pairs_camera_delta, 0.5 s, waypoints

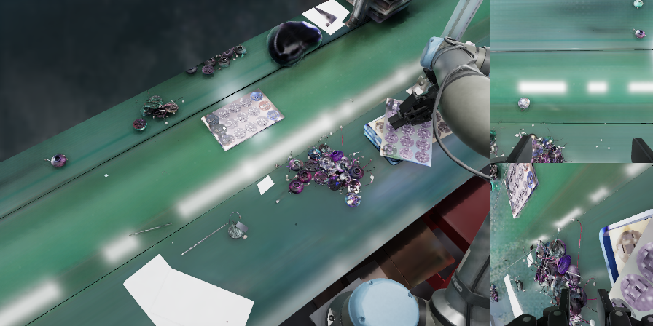R 427 -116 1129, -77 48 43, 61 33 72, 28. L -522 245 529, -28 8 96, 83 -48 29, 88. Camera 1023, 0 -51 -86

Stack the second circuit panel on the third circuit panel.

R: position x=+160 y=+70 z=-55 rotation rx=+3.7 ry=+16.1 rz=+22.8 grip=+1
